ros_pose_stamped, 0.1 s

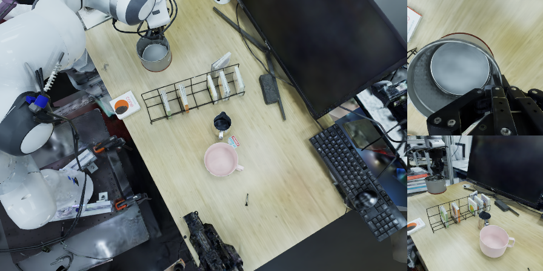R 531 322 228, 1 1 -100, 78 63 1, 5. Camera 425 -247 1098, 10 20 -97, 90 -43 0
pose: {position: {x: 0.5314, y: 0.3215, z: 0.2284}, orientation: {x: 0.431, y: 0.902, z: 0.005, w: 0.001}}
gripper: {position: 0.0048}

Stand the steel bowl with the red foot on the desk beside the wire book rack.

pose: {position: {x: 0.5721, y: 0.3885, z: 0.1964}, orientation: {x: 0.446, y: 0.895, z: 0.001, w: -0.004}}
gripper: {position: 0.0002}
